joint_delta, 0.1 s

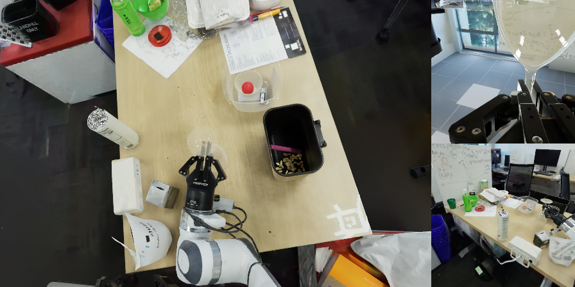R joints -80 69 39 -136 129 95 143, 578 -141 173, 96 -14 23, 14 99 1, 9. Camera 386 -284 825, 29 17 -94, 3 -99 -17

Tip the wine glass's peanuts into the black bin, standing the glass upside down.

R516530490524495486486491
